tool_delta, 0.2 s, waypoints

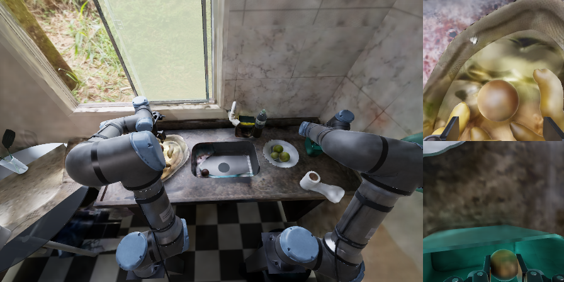R 676 873 720, 3 96 27, 11 -27 96, 30. L -358 824 685, 0 100 0, 97 0 -22, 88. Camera 1060, -1 77 64, 100 1 0

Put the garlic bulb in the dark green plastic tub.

R500498518500500499513
